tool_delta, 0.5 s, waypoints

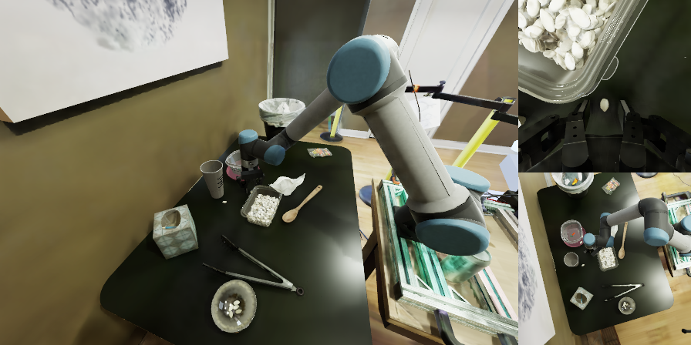R -53 623 680, 0 100 0, -99 0 -17, 36. Camera 643, -1 61 79, 100 2 0

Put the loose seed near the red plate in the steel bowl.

R500501500500500501464
